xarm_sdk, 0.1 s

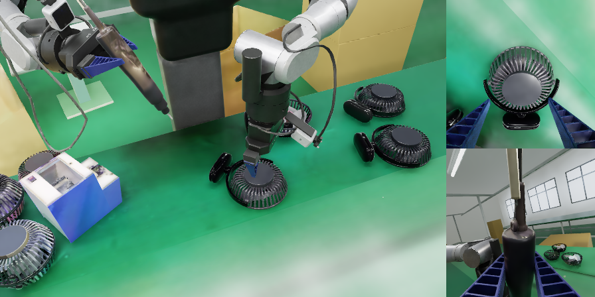R 339 -205 410, 77 56 30, 63 -74 -23, 37. L 385 35 91, 0 0 -100, 69 -72 0, 89. Camera 933 -214 700, -70 20 -68, 33 94 -6
right.set_servo_cartesian([339.4, -205.1, 410.4, -37.4, -67.8, -104.4])
right.set_gripper_position(302)
left.set_servo_cartesian([385.1, 34.9, 91.3, 180.0, 0.0, 43.7])
left.set_gripper_position(735)

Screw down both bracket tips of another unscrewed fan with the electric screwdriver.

right.set_gripper_position(0)
left.set_servo_cartesian([386.6, 27.2, 92.2, 180.0, 0.0, 42.9])
left.set_gripper_position(738)
